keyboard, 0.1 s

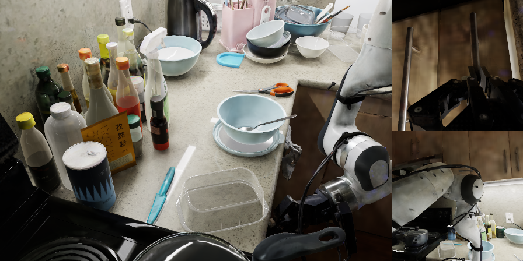R 166 680 487, -91 28 -30, -32 -94 12, 13. Camera 593, 0 61 79, 100 0 0

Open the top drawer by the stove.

> d11 r1 s4 k1 l2 x13
